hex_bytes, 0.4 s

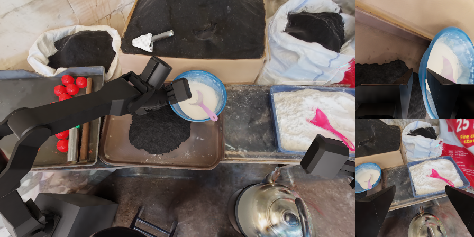R 311 358 92, 18 66 73, 97 1 -25, 85. L -25 576 310, 40 82 42, 88 -47 9, 23. Camera 628, 0 92 38, 100 0 0

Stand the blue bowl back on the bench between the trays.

8008008008008008000007EE7FB80F8117EC80CEF2
